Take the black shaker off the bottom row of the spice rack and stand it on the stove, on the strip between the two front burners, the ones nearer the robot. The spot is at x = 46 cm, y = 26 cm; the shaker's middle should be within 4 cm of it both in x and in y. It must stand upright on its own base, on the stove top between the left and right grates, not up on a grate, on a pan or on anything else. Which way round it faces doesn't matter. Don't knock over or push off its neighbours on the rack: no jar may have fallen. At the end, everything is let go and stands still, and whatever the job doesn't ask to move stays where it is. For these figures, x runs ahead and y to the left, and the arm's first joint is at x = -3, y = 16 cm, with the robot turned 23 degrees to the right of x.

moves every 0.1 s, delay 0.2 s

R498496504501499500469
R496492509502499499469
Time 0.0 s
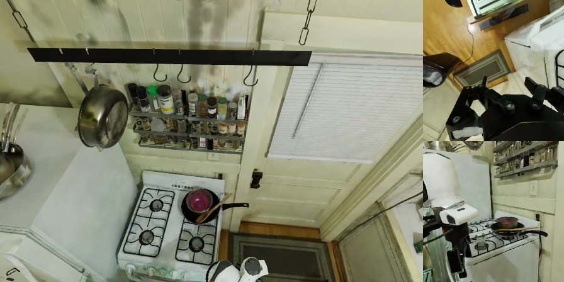C547 R545859330504599512416497555086e467767233

R492482519504497499471
R489472529506496498482
R483458542510495498492
R479449551512494497500
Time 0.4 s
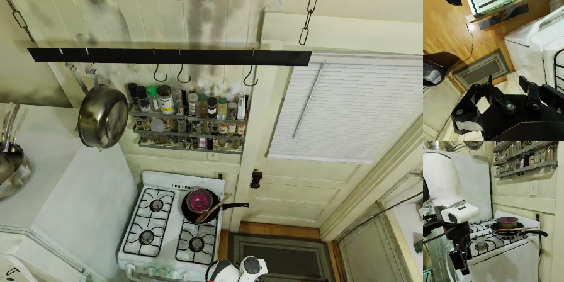C547 R544858332504599513415497553060e467767232

R475442557513494497500
R474438561514493497500
R473437563515493497500
R474437564515493497500
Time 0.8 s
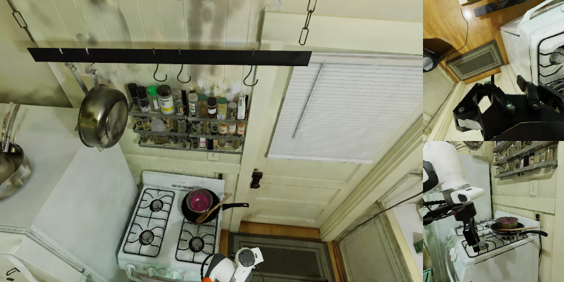C547 R539845346506597524411494546056e470767230

R475438564515493497500
R475439565514493497500
R476440566514493497500
R476440568513493498500
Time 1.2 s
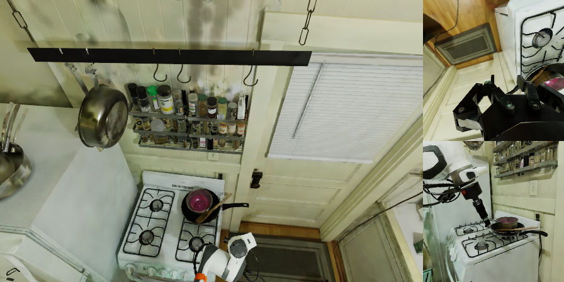C547 R531827364507592538407492537056e473767231

R476440569513492498500
R476440570513492498500
R476440570513492497500
R477440570513492497500
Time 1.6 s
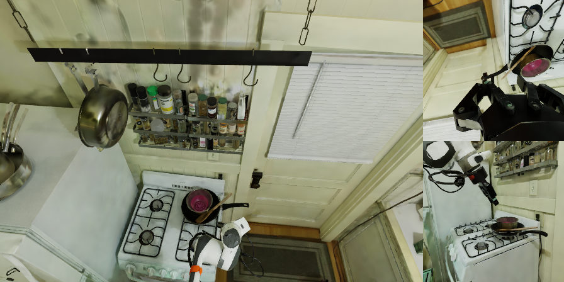C547 R523809381507585552404491528056e477764235

R477439570513491497500
R477439570513491497500
R477438571514490496500
R476438571514490496500
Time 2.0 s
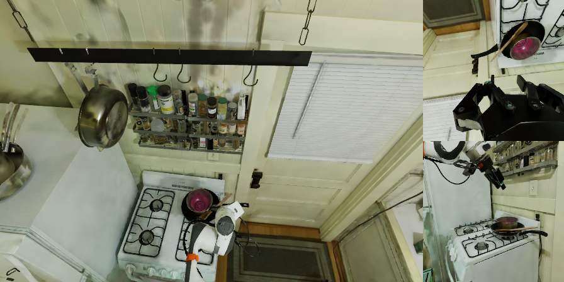C547 R515792400505578563402491519056e481760245

R476439572513491496500
R476439572511491497500
R477439574511492497500
R478439576512491496500
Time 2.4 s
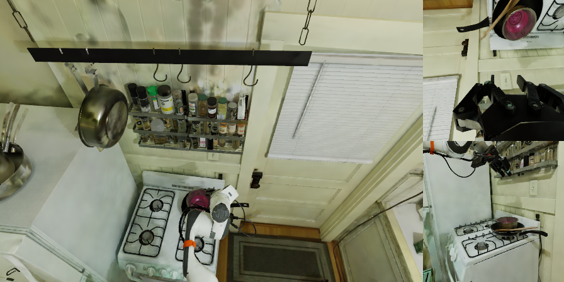C547 R508775418502568573401492510056e483758257

R479442577513491496500
R480445577513490496500
R484454570513491496500
R488460564513491495500
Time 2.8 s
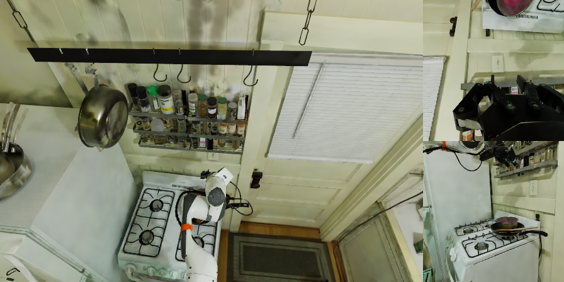C547 R501759436498560580400494502056e484756272

R493470552511492496500
R496477541510493496500
R498483527507495497500
R500488516505497498500
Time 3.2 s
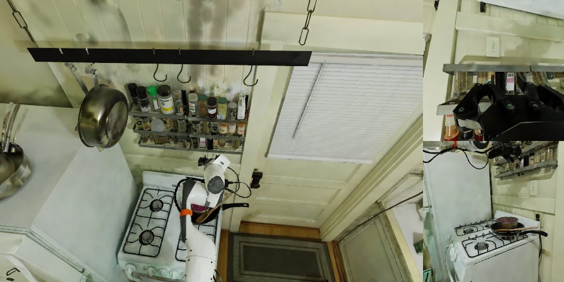C547 R497750452493552585400498494056e484758287

R500490509504498499500
R500491505503499499500
R500492504
R500493504
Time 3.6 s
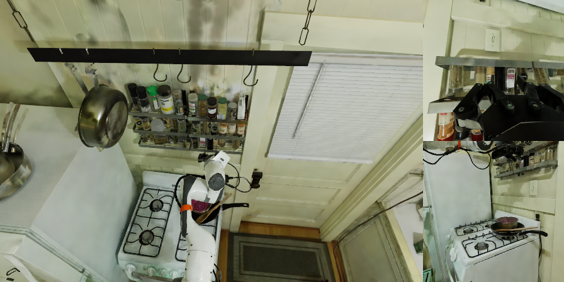C547 R496748457492549587400499492056e484759291

R500495503
R500498503
R501500502
hold
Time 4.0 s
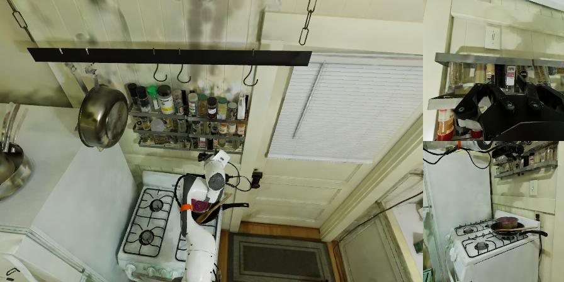C547 R496746457492547588400500491056e484759292

hold
hold
hold
hold
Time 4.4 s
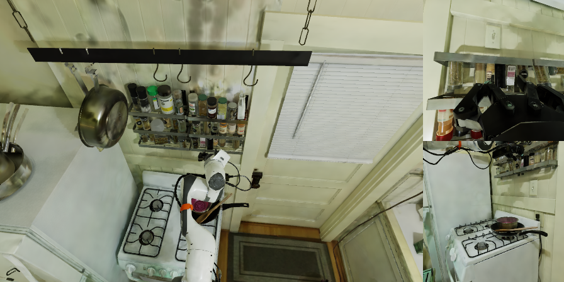C547 R496746458492547588400500491056e484759293

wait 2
R499502504
R500503510
R500507522
R500510532
R501510539500499500500
R501508543
R501504539
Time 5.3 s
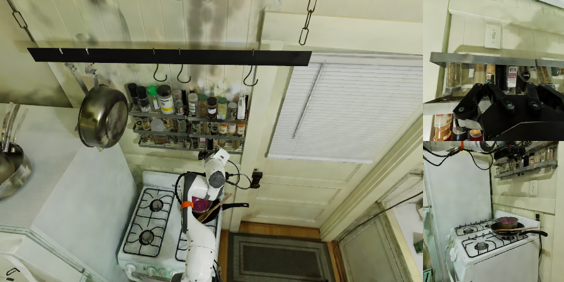C547 R496748463492547588400500491056e484761297

R501500534
R501498526
R500497520
R501498512
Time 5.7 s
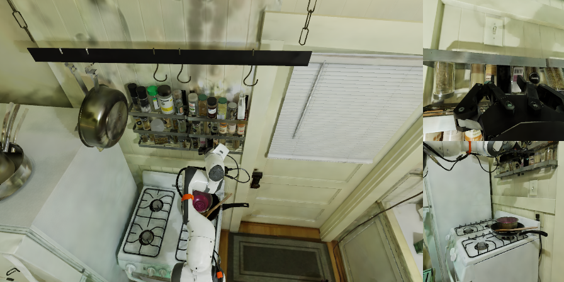C547 R496750473492546588401501490056e485765307

R501499506
R502500502
R502500500497500502500
R502501498497500502500
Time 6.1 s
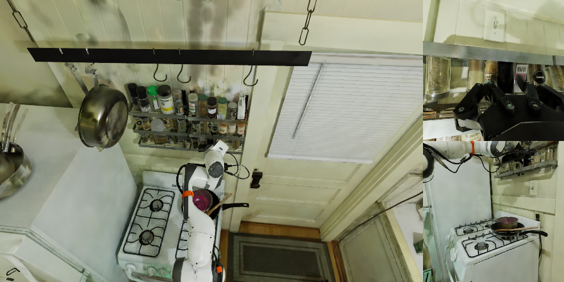C547 R495750477492545589401502490056e485768312

R502502498497500502500
R501502499498501502460
R500501500499501501460
R499501500499500501460
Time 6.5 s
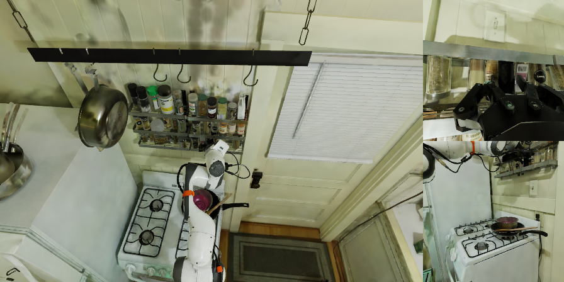C547 R496749477491546588401501489055e485769313

R499501500499500500460
R499496500500500500460
R499492500500500500460
R500488500500500500460
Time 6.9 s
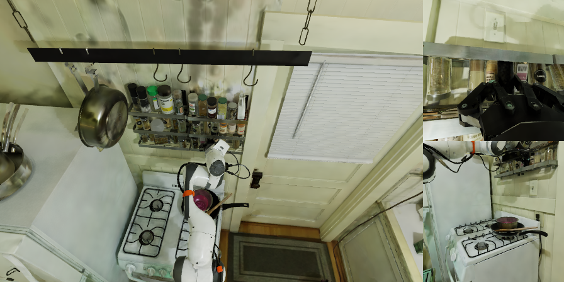C547 R496749477491547588401500489039e485769314

R500485500
R501486500
R501489501
R501493501
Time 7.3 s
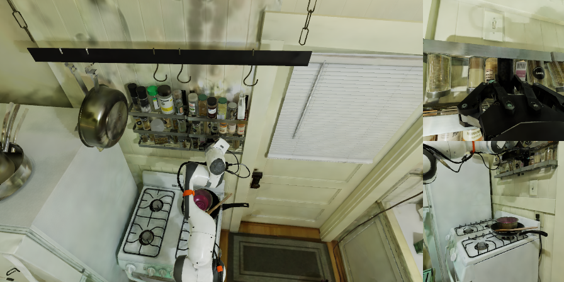C547 R496747477490548587401499489039e485770315

R501495501
R501496501
R501497500
R501497500
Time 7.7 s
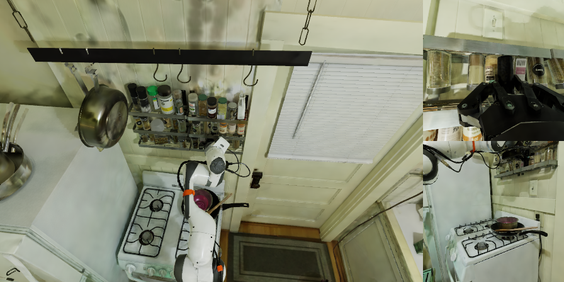C547 R496746477490548587401499489039e486770316

R501497500
R501498500
hold
hold
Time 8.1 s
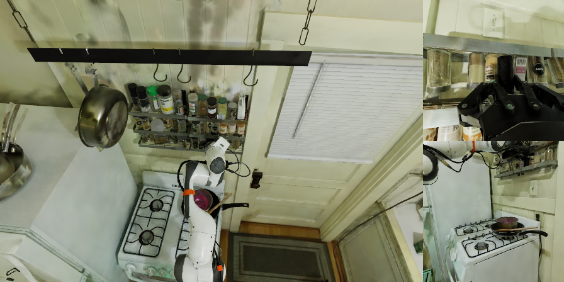C547 R496745477490547588401499489039e486771316

hold
hold
R500500496
R499500491
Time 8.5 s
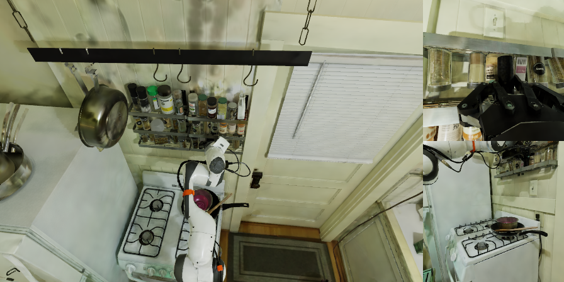C547 R496745477491547588401500489039e486770316

R498500482
R498500472
R497500463
R496502456
R492506447500495500490
R489510440500491499490
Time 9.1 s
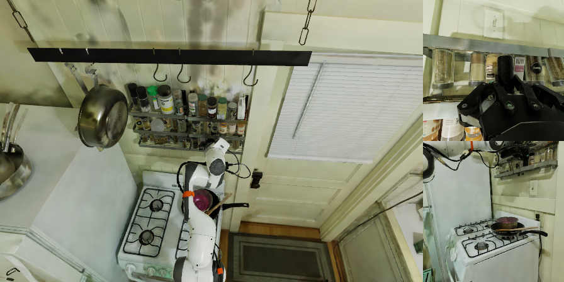C547 R496744473491547588401500490039e485768311

R481520428501485499490
R475531419501481500490
R467548415501480500490
R461562414501481500490
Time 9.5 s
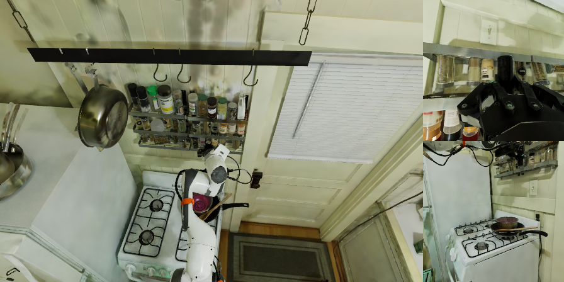C547 R492745461484548586402500481039e485761297

R456573418501482500490
R453578422502483500490
R453580426502483501490
R455580429503482501490
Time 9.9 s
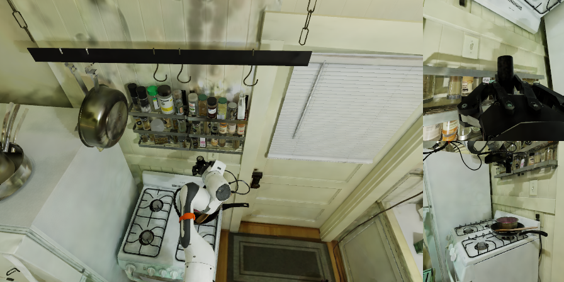C547 R480758442467549581408500462039e484757277

R457579431503482501490
R460577432503483501490
R461575434503484502490
R460574435503485502490
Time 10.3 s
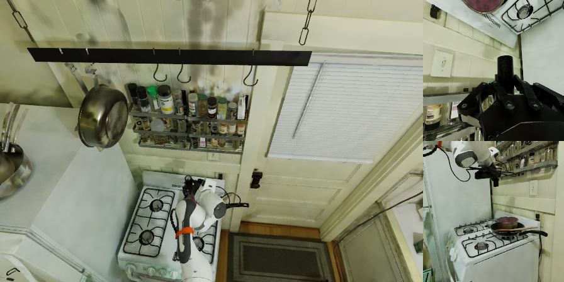C547 R464780426451550572417500444039e485757262

R461574437503485502490
R462576439504485502490
R465578442504485503490
R468580445503484503490
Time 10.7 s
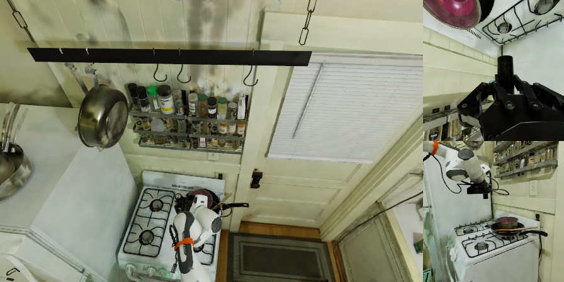C547 R450801410439550561429499430039e488758254

R472583450503483502490
R474585454503482502490
R478587462502480503490
R482589469502479504490
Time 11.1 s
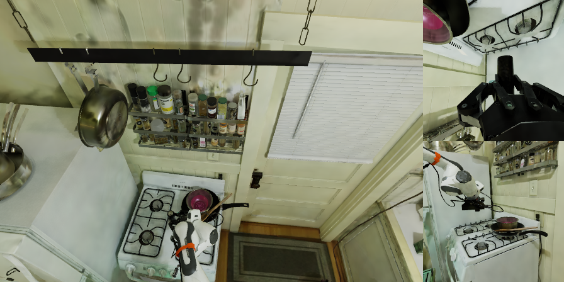C547 R438825396429550550442500418039e492759253

R490583481501481503490
R495576491501484503490
R498565498502490502490
R499555503502496503490
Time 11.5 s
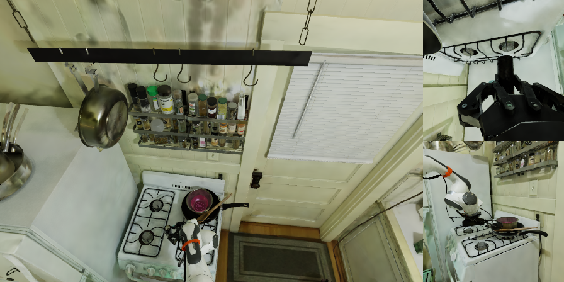C547 R433850386420549533462499408039e492757263

R499541505503499503490
R499530505503500503490
R500518504503501502490
R501510504503502502490
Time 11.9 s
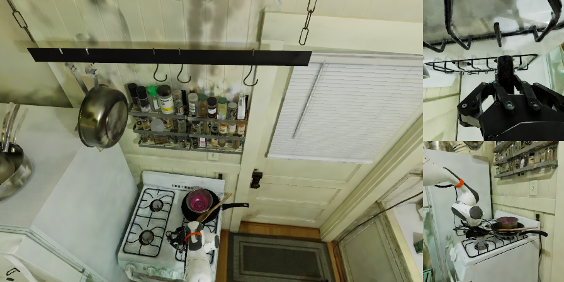C547 R432867386417549527468498405039e487757277

R501504503503502503490
R502501501503502503490
R502500501503502503490
R502499500502502503490
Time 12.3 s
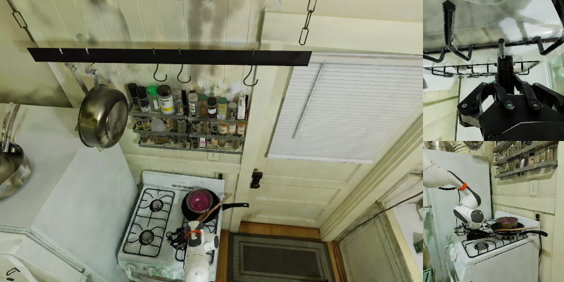C547 R432871386417550526469499405039e485757282

R502499500502502503490
R502499500502502503490
R502500500502502502490
R501501498
